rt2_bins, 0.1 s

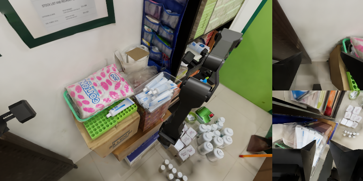R 130 -498 184, 38 6 -92, -88 -27 -38, 29. L 351 227 264, 74 -1 -67, -1 -100 2, 86. Camera -65 10 663, 48 -38 -79, -63 -78 0

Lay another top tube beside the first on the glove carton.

0 129 129 128 128 129 127 167 128 128 128 128 128 128 0
